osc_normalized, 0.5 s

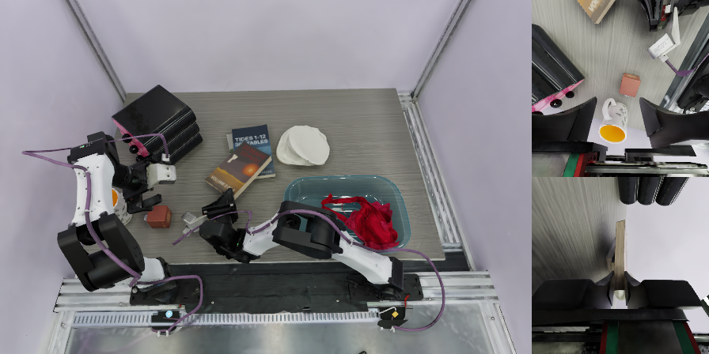R 286 141 54, 96 22 -19, 18 4 98, 19. L 242 352 150, 20 -41 -89, -97 -21 -12, 85. Camera -182 17 951, 51 0 -86, -1 -100 -1

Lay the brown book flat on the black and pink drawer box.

[-0.020, 0.005, 0.165, 0.062, -0.281, -0.007, 0.95, 0.080, 0.007, 0.393, -0.268, -0.173, 0.376, -0.94]
